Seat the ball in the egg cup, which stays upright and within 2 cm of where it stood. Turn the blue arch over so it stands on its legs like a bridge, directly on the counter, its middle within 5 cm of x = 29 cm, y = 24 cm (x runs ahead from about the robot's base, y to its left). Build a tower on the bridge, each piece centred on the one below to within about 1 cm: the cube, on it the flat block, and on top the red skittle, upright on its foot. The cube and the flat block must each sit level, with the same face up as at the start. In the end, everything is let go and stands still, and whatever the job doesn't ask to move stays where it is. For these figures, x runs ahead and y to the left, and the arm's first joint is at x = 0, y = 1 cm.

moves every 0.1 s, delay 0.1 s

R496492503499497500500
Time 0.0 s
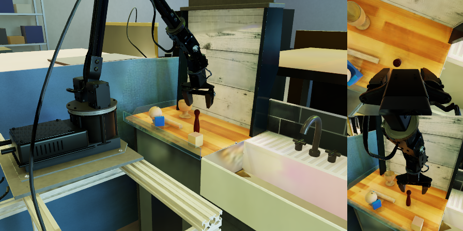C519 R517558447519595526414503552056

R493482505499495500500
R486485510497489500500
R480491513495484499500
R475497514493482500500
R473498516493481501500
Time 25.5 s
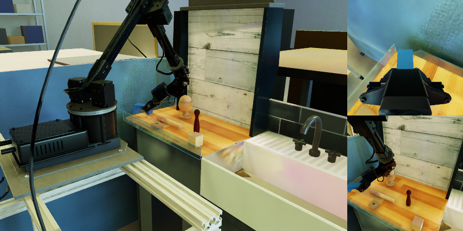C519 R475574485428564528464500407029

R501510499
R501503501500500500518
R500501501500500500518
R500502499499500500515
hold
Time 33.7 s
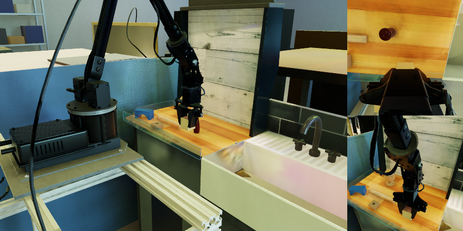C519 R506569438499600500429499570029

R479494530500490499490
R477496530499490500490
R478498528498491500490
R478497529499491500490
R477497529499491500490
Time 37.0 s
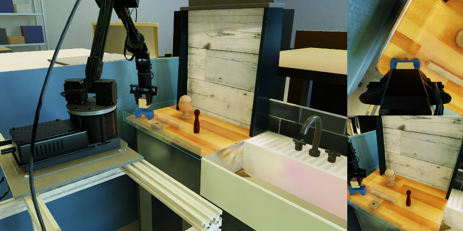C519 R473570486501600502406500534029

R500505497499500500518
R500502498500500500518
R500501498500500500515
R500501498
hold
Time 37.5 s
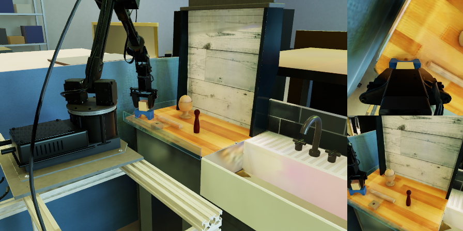C519 R473571486501600502406500534045

hold
hold
R500486500
R500472501
R504462495500503500500
R507456490500507500500
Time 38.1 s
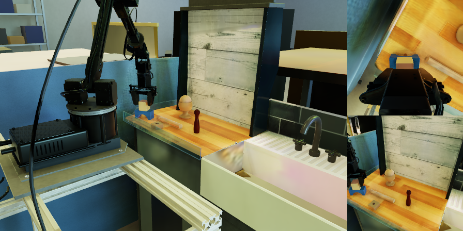C519 R473565484500600499406500534045

R512471483500514500505
R515489476501519499505
R518498475502520499506
R519498477503520499500
R519496476503520499500
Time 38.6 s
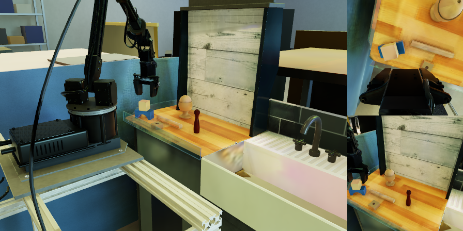C519 R478558474500600501420500560053

R518497473501520500500
R517505474500520500500
R516513476501519500500
R510521485500511500500
R504522493499505501500
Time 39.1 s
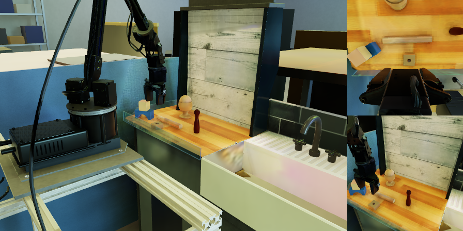C519 R485562463502600503441499581053

R501521498
R499520496
R500515497
R500512498
R500510498
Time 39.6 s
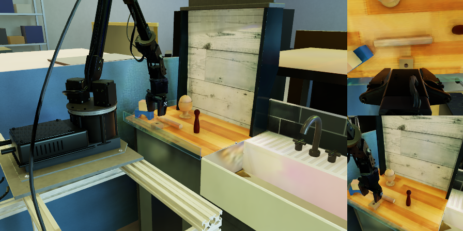C519 R485570462502600502441499581053

R500509498
R501508499
R500509499
R500509498
R500506499
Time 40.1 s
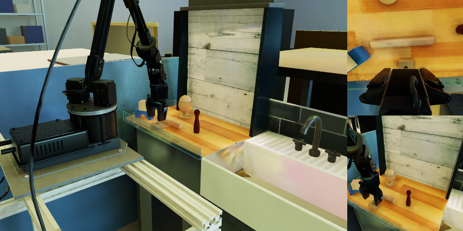C519 R485574462502600502441500581053

R500502499
hold
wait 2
R501507501
R502513503501502500500
R502515502
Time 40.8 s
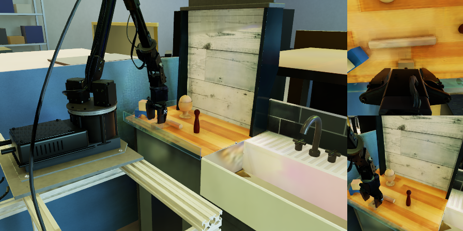C519 R485577462501600502441500581053

R502513501
R502507502500501501460
R501502502500501500460
R502500502500500500461
R502499501501500500471
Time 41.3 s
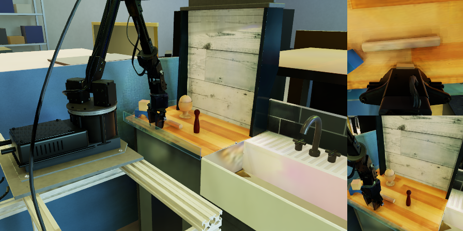C519 R485580462500600501443499582029

R502499501501500500471
R502499501500500500471
R500488499
R498477496498500500490
R497461502499495500490
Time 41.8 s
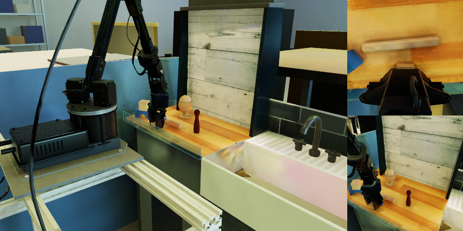C519 R485577462500600500443500582029

R496450510501491499490
R492461520502485498490
R488474529503479498490
R484486528500478499490
R484492526498478500490
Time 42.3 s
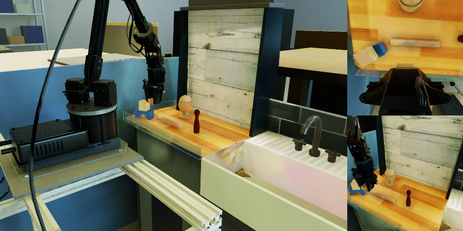C519 R482560471500600501427499568029

R484494524498478500490
R486492523499481499490
R490494516500487499490
R492496514500489499490
R492498512499489500490
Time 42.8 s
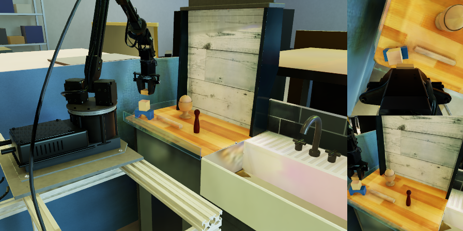C519 R476557481500600500411500546029

R492499511499489500490
R493499509499491499490
R496503505499495499490
R497506502499496499490
R499508500499497500490
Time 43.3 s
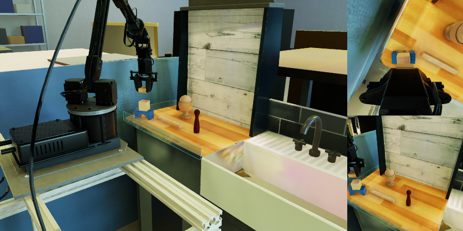C519 R474558484500600499407500537029

R499509500
R499508501
R498505500
R498502501
hold
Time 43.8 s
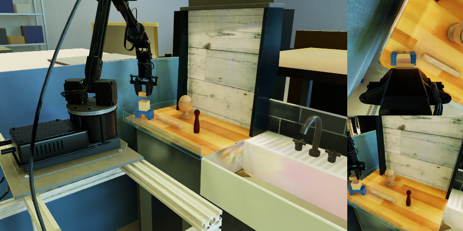C519 R474560485500600499407500536029

hold
R499509500501498499490
R499516502
R499514500
R499510498
R499505498500498500518
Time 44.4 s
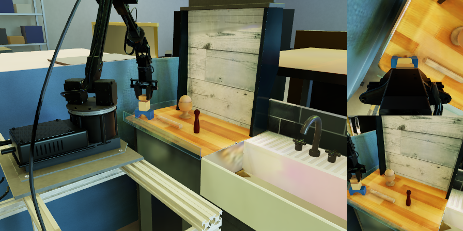C519 R474564486500600501407500536029

R499502498500498500518
R499501498499499500515
hold
hold
hold
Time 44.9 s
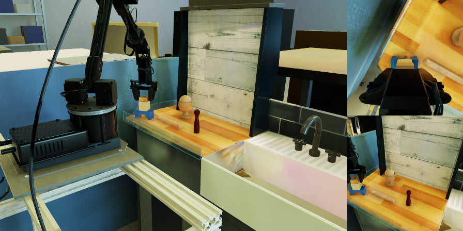C519 R474565486500600502406500534046

hold
R500487500
R500474500
R509467494500505499500
R518462489502510499500
R527475482502513500500
R533490477501516500500
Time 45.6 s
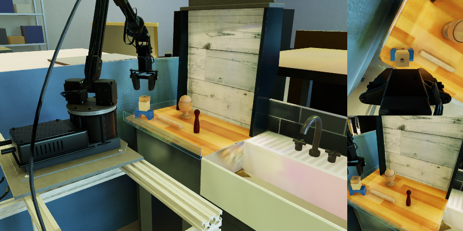C519 R477553481500600500408500539046

R531498478500516500500
R531498481502515499507
R533497482503516499507
R531497482503515499500
R531497481502515499500
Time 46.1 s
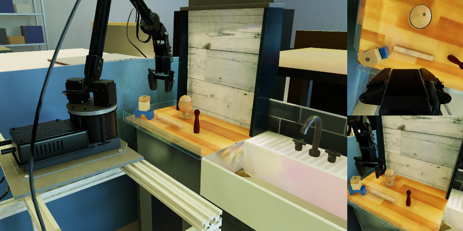C519 R492554471501600500420500560052

R531497478501516500500
R530497479501516499500
R530497478501516499500
R532497478502516499500
R530498479501515499500
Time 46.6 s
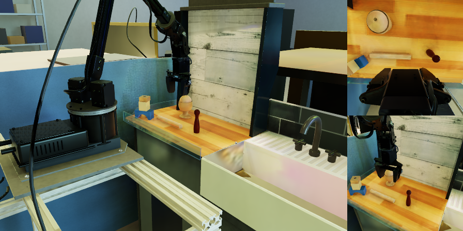C519 R505554461501600501436500577052

R525502481501513500500
R520506485500510500500
R515507488500508500500
R512506491500507500500
R510506492500507501500
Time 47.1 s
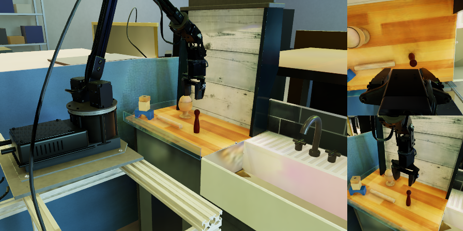C519 R514555455501600501447500585052

R508505494500505500500
R505506496500504500500
R503506498
R502508499
R502509498
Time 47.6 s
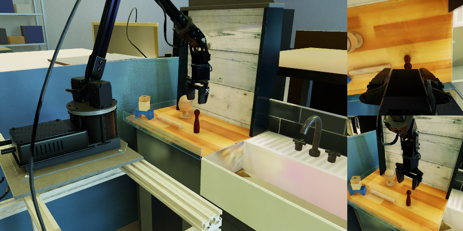C519 R516558454501600501449500586052

R502508498
R501505498
R502502498
R502501498
R502501499
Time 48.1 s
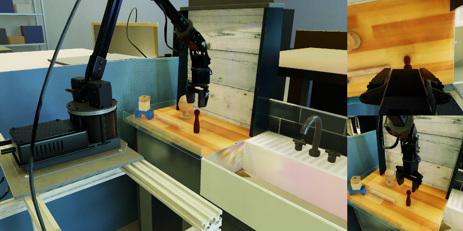C519 R516560453501600500450500586052

hold
hold
hold
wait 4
R500506500
R500513500
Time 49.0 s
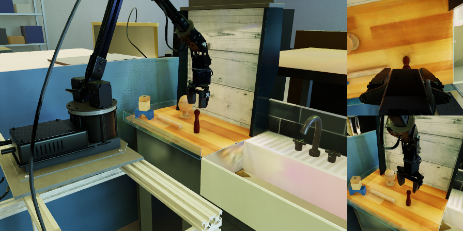C519 R516560453502600501451500587052

R499519499
R497522500500501501500
R496519500
R495516500
R497508501500499501460
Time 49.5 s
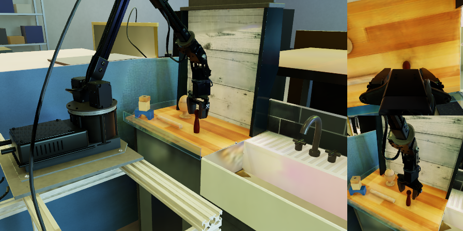C519 R517569453502600501452500587052

R497503501500499501460
R498500501500500501461
R498500501500500501481
R498500501500499501485
R498500501500499501485
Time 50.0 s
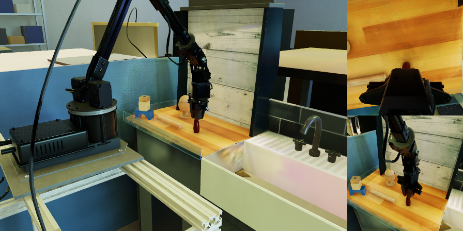C519 R516570453502600501452500588016

R499500500500500500485
R498488502
R496475504
R488472511
R480473519
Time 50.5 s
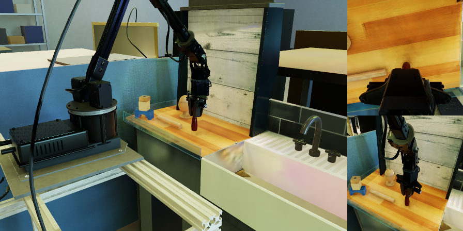C519 R514565453499600499453500588016

R477478522
R475480523
R475481523
R473481524
R481486517
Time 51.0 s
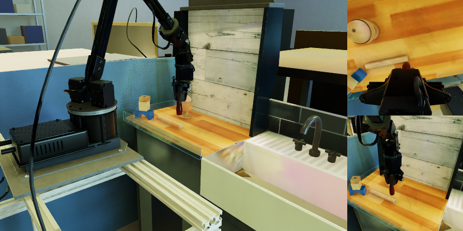C519 R501557463499600499453501588016

R481485517
R477484519
R474481523
R480485517
R480488516
